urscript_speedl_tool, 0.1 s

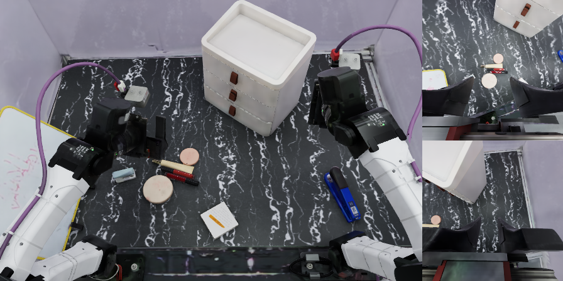R 253 676 482, 15 59 79, 99 -5 -16, 42. L -179 731 442, 29 65 70, 95 -12 -28, 91. Camera 950, -3 86 51, 100 3 0

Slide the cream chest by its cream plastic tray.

speedl(in_tool([0.119, -0.128, 0.055, -0.36, 0.07, 0.27]), a=5) # right
rq_move(137) # right
speedl(in_tool([0.000, 0.000, 0.000, 0.00, 0.00, 0.00]), a=5) # left
rq_move(0) # left
